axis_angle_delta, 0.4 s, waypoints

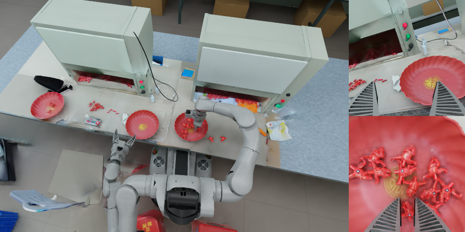R 499 -90 21, 1 0 -100, 96 -27 1, 27. L 361 391 147, 92 3 -38, -10 -95 -30, 119. Camera -118 33 1321, 48 3 -88, 8 -100 0

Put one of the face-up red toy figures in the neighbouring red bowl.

right position: 0.0 0.0 0.1; rotation: 0.43 -0.81 0.40 0.1; gripper: 0.0
left position: 0.0 0.0 0.0
